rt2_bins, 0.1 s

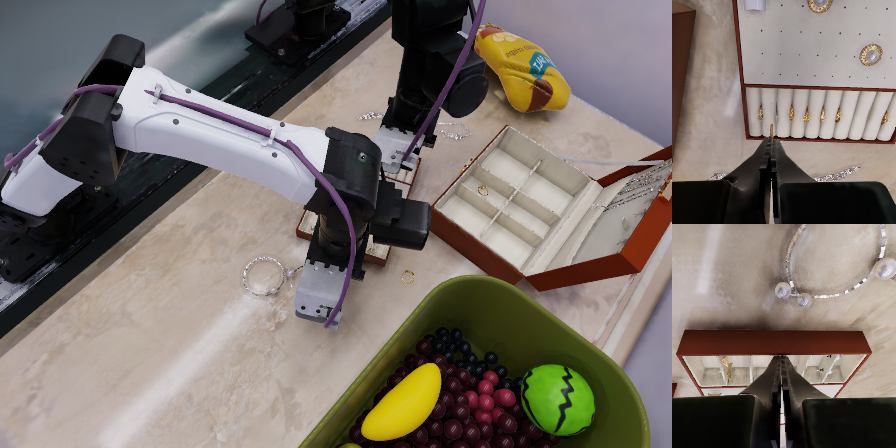R 366 -27 36, -5 -1 -100, -89 -45 5, 0. L 348 155 70, 14 -24 -96, -93 -37 -5, 1. Camera 529 -248 645, -28 35 -89, 76 65 2

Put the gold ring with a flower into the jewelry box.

0 129 128 135 129 125 129 255 139 139 138 123 125 147 255
